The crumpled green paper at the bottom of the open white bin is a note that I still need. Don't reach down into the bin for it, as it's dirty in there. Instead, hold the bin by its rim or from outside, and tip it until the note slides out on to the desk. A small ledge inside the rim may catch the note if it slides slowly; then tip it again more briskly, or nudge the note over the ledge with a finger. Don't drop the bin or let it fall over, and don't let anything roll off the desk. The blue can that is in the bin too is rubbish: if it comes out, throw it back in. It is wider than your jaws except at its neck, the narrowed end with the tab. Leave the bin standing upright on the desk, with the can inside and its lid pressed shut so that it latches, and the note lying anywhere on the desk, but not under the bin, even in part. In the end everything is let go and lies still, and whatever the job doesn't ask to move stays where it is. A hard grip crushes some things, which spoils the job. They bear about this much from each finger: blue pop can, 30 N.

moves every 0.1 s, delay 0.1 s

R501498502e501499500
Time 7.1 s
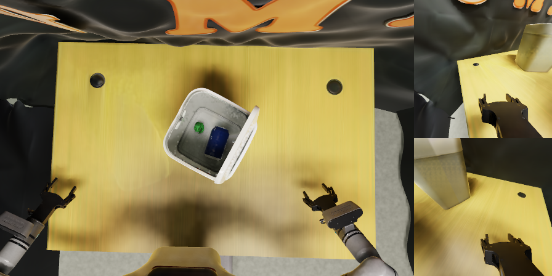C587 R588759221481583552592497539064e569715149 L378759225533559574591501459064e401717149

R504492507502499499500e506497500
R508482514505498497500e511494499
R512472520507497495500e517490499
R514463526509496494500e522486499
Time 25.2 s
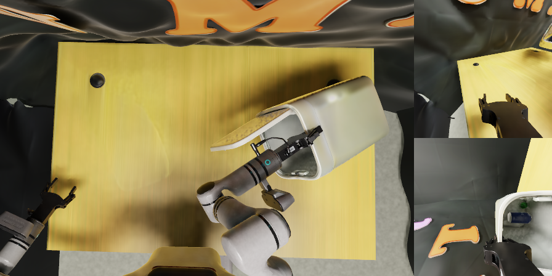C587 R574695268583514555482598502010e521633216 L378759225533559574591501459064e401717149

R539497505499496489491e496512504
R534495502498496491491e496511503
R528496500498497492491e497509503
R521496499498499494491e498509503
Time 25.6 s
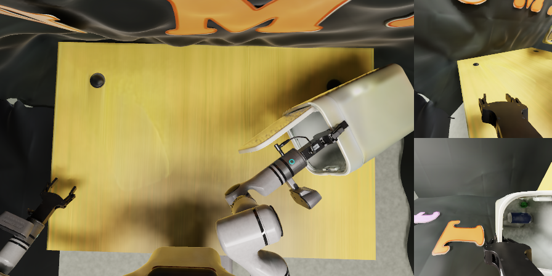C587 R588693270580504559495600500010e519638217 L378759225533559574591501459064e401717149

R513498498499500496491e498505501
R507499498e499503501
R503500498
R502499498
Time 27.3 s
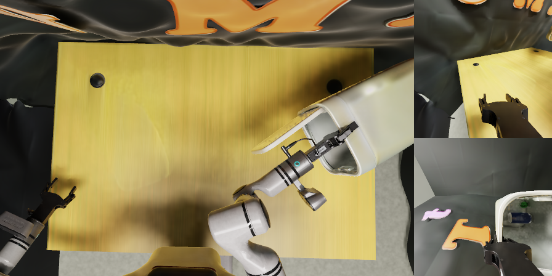C587 R590689269579484559515599507010e515651219 L378759225533559574591501459064e401717149

R490493495508500481491
R490493494508500480491
R490494494507500481491
R490494494507500481491
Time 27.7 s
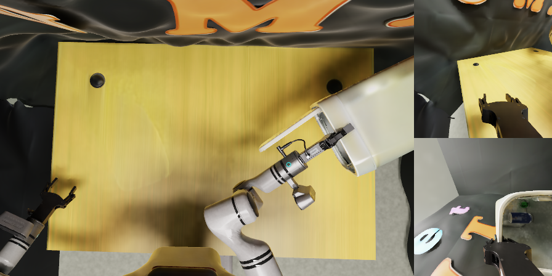C587 R586685267571456555541589519010e515671218 L378759225533559574591501459064e401717149

R490494494508500481491e520542496
R490494494508500482491e524540494
R492494494508500482491
R491494494508499482491
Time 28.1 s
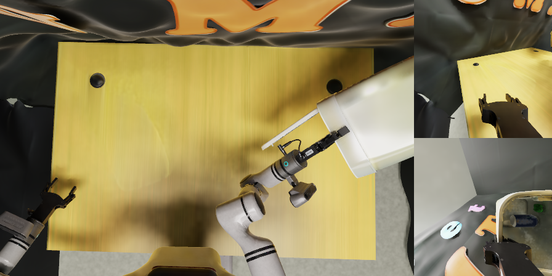C587 R582681265555432547564571529010e524688215 L378759225533559574591501459064e401717149

R491495494507499482491
R492496494507500482491
R496499496504500490491
R502503498
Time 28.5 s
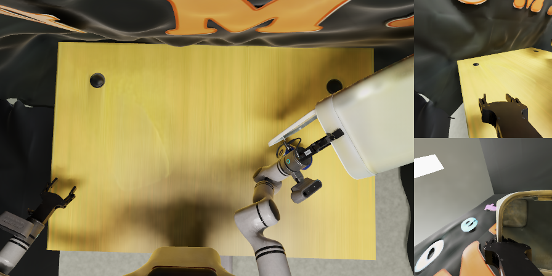C587 R578678263537416540578552536010e531698211 L378759225533559574591501459064e401717149

R504503501496500509491
R503502502492500516491
R498500503491500518491
R496498504492499518491
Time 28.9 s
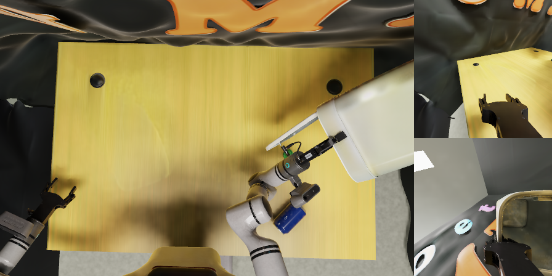C587 R579679263552428547567568531010e524689215 L378759225533559574591501459064e401717149

R501499504492500519491
R503497504492500518491
R503498504492500518491
R504498503492500519491
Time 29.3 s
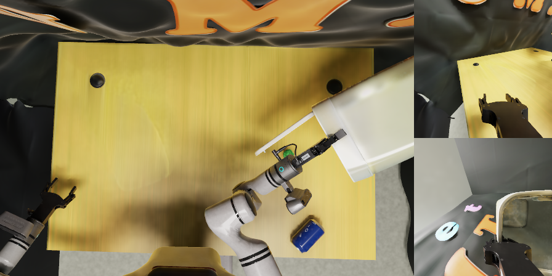C587 R580680264568451555546586520010e513669217 L378759225533559574591501459064e401717149

R505498503492500519491
R504498503492500519491
R504499502493500519491
R504499502493500519491
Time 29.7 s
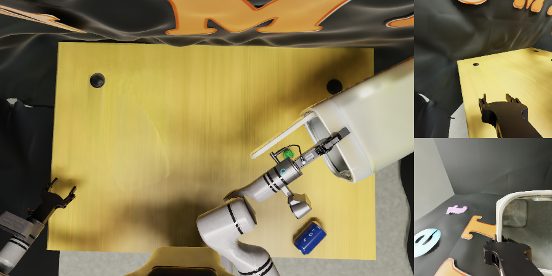C587 R582681265577478559521597509010e512647216 L378759225533559574591501459064e401717149

R504499502492501519491
R504500503492500519491
R502500502496500512491
R501500502497500511491
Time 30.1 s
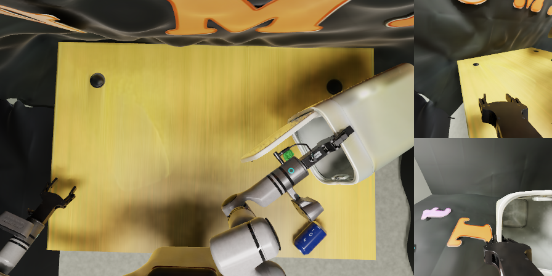C587 R583680265580501559499600499010e519627211 L378759225533559574591501459064e401717149

R501503502495500513491
R501501502496499514491
R500501503495499514491
R499502503494499515491
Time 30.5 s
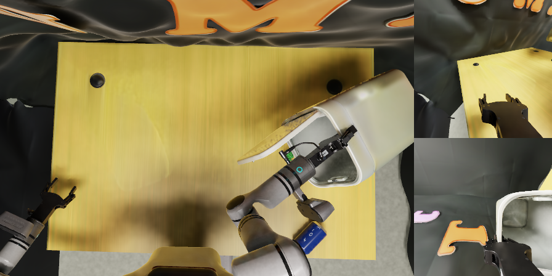C587 R585681266579519558483598490010e528615205 L378759225533559574591501459064e401717149

R499502503496500514491
R499501503496499514491
R499502504495499515491
R498501504497499514491
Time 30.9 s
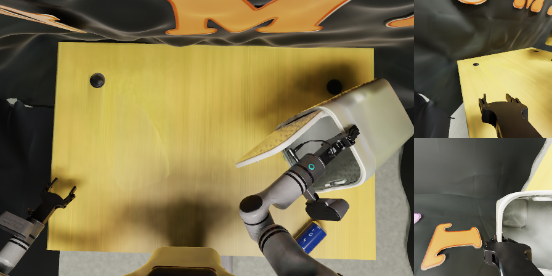C587 R586682265574539555466592481010e541607196 L378759225533559574591501459064e401717149

R497500504497499514491
R497501505495499515491
R497500506497500515491
R495500506500499509491
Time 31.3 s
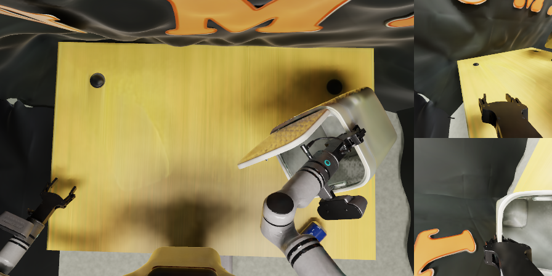C587 R587682265566555551450583476010e551604189 L378759225533559574591501459064e401717149

R494500506501498503490
R494500506
R494500505
R494499506
R494499506
